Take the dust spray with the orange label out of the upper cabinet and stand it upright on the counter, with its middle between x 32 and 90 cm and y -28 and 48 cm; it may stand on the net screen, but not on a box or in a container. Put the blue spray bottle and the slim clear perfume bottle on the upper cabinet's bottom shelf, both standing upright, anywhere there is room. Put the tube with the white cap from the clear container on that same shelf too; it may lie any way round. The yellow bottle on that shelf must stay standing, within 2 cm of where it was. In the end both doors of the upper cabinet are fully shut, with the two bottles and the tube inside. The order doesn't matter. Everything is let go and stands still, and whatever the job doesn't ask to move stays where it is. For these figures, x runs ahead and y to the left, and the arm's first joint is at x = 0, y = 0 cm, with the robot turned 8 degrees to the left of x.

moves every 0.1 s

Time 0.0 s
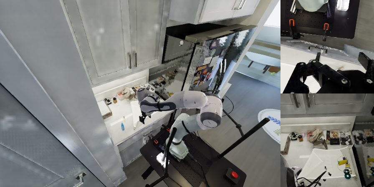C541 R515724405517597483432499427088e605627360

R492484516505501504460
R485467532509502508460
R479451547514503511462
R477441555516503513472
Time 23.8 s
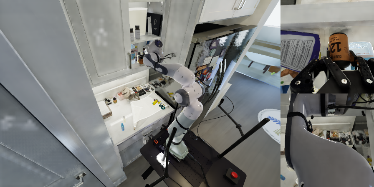C541 R501626532463566565413500451047e581622391

R501495500
R501495500
R501495500
R501497500
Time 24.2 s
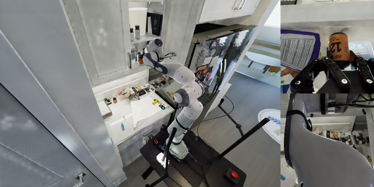C541 R501625532463567565413500451047e581622391

hold
hold
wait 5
R509499487
R517497475
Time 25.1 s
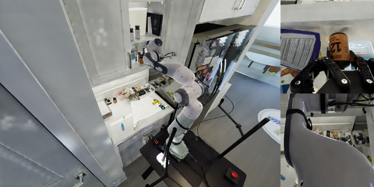C541 R501624531463567565413500451047e581622391

R525497462
R525499462
R527502455500499499490
R527506451500498499490
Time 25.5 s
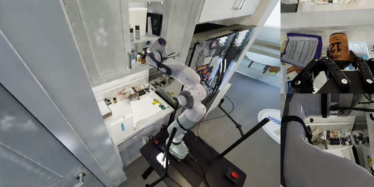C541 R507621523462567564413499451047e586621384

R527508447500497499490
R522509455500497498490
R509516455501490498490
R496523455501484498490
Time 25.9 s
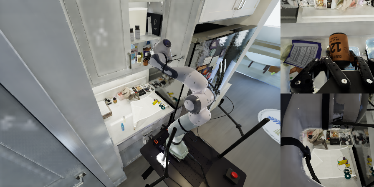C541 R512621514461567563415499448047e592622375

R490525461501484499490
R482527465501481500490
R476527468501478500490
R479522476502481501490
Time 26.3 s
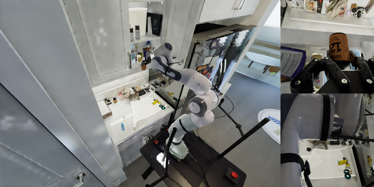C541 R505629503450569552427499431047e598623372

R476522477503481501490
R473523476503479502490
R477519479503482502490
R476522479503482502490
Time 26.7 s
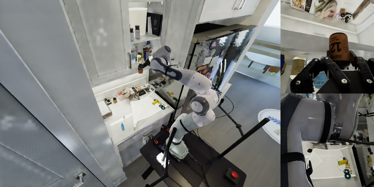C541 R498634497441569542440499420047e601623374

R475525478503482502490
R476525478503483502490
R474529479503484502490
R474532480503484502490
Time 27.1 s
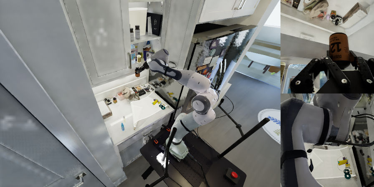C541 R491641491435569532455499411047e602623377

R472535480502484502490
R479528486502488502490
R479530488502490502490
R478532488503491502490
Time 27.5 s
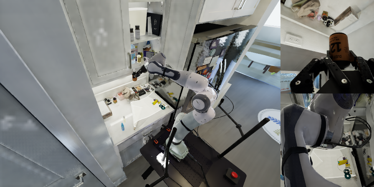C541 R482650485430569520470498405047e603623380

R475537487503491502490
R480532490502493502490
R480534491502494502490
R481536491502494502490
